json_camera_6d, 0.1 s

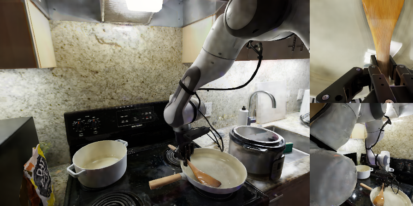R 158 294 762, 16 98 9, -78 18 -60, 21. Camera 584, -3 -97 -25
{"arm": {"position": [0.158, 0.294, 0.762], "rotation": [0.602, -0.021, -0.798, -0.783, 0.178, -0.596], "gripper": 0.021}}

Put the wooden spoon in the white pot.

{"arm": {"position": [0.159, 0.292, 0.757], "rotation": [0.602, -0.023, -0.798, -0.783, 0.178, -0.596], "gripper": 0.000}}
